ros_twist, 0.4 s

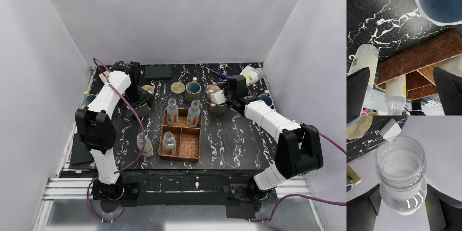R 467 -269 184, 80 -16 -58, 57 47 67, 59. L 332 199 144, -2 0 -100, 76 -65 -2, 90. Camera -98 44 853, 50 1 -86, 1 -100 -1

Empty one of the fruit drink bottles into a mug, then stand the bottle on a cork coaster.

right_twist: {linear: {x: 0.001, y: 0.000, z: 0.002}, angular: {x: 0.00, y: 0.00, z: 0.00}}
right_gripper: {position: 0.019}
left_twist: {linear: {x: 0.000, y: 0.000, z: 0.000}, angular: {x: 0.00, y: 0.00, z: 0.00}}
left_gripper: {position: 0.091}
